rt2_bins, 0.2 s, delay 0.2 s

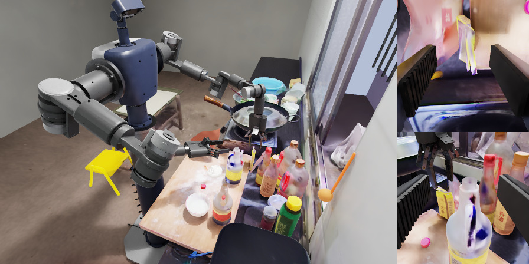R 467 5 271, 74 65 -17, 65 -76 -1, 61. L 600 201 168, 6 0 -100, -100 7 -6, 49. Camera 628 -815 920, -28 78 -56, 94 34 0

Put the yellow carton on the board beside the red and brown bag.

0 128 128 128 128 128 128 44 128 127 119 128 128 128 88
